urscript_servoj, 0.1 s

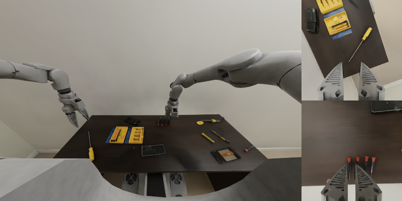R joints 18 -22 -132 -65 -15 43 39, 339 -146 47, 13 1 -99, 0 100 1, 26. L joints -49 68 157 -75 -12 -25 -68, 213 520 149, 0 0 -100, -93 36 0, 69. Base. Camera -239 23 592, 86 0 -50, 0 -100 0
servoj([0.3063, -0.3837, -2.3081, -1.1403, -0.2658, 0.7500, 0.6891]) # right
rq_move(200) # right
servoj([-0.8569, 1.1927, 2.7339, -1.3141, -0.2110, -0.4353, -1.1893]) # left
rq_move(109) # left
set_base([0.000, 0.000, 0.0000])

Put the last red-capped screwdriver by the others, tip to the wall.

servoj([0.3907, -0.4903, -2.3340, -1.2909, -0.2164, 0.6908, 0.7503]) # right
rq_move(198) # right
rq_move(108) # left
set_base([0.000, 0.000, -0.0005])
